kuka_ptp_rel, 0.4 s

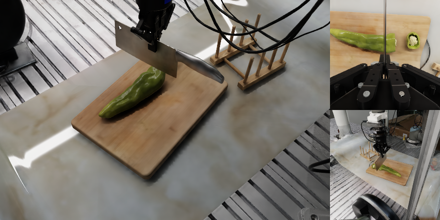R joints -9 -74 81 -94 -89 -23, 603 18 151, -2 4 -100, 26 -97 -4, 4. Camera 136 399 712, 45 -40 -80, -65 -76 1

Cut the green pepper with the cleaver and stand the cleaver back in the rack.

PTP_REL {A1 0.54, A2 -0.08, A3 1.00, A4 -1.29, A5 -0.96, A6 1.04}
GRIP(0.0)
